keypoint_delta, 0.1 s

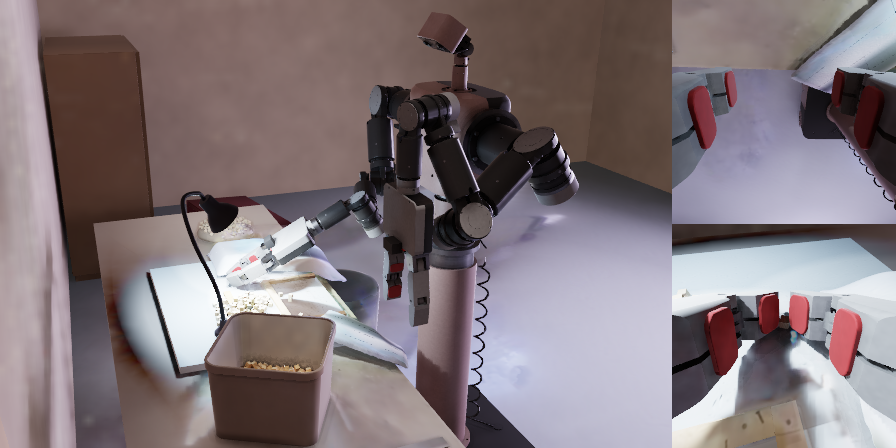R -292 832 1834, -85 53 -10, -10 3 99, 15. L 146 698 1396, 1 100 3, -34 -3 94, 105. Camera 851, 0 34 94, 100 0 0

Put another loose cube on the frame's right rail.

R500492500499499504500499495 L500501502502500496499500505
